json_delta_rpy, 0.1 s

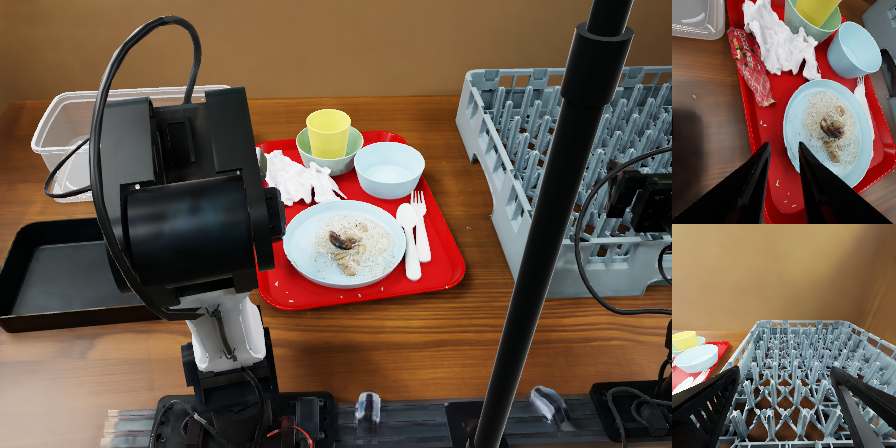R 245 -263 189, 100 -2 -4, -2 -100 0, 95. L 282 232 69, 59 -32 -74, -10 -94 32, 31. Camera -335 164 626, 75 -3 -67, -4 -100 0

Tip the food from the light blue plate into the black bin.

{"left": {"grip": 0.29}}
